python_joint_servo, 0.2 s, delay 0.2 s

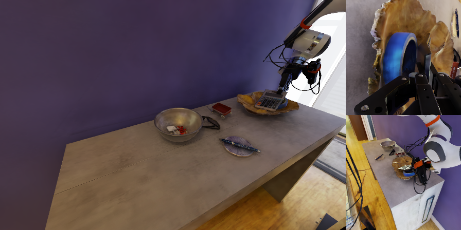R joints -15 51 -17 -92 48 92 -59, 520 -117 81, -19 78 -60, 1 61 79, 10. Camera 221 715 382, 74 -41 -53, -50 -86 -2
arm.servo_j([-0.264, 0.886, -0.298, -1.600, 0.832, 1.609, -1.038])
arm.gripper.move(0.010)

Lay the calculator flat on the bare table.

arm.servo_j([-0.167, 0.630, -0.274, -1.866, 0.859, 1.671, -1.005])
arm.gripper.move(0.000)
